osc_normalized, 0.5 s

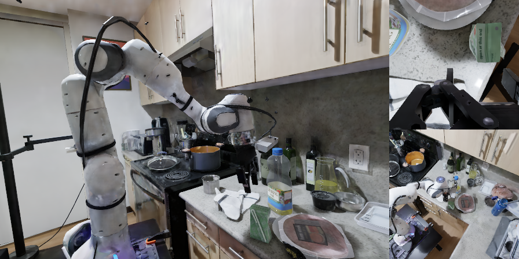R 486 -135 168, 12 -7 -99, -89 -45 -7, 65. Camera 30 -665 465, 41 91 -10, 91 -42 -7

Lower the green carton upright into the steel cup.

[-0.026, -0.215, -0.021, 0.079, 0.069, -0.074, -0.47]
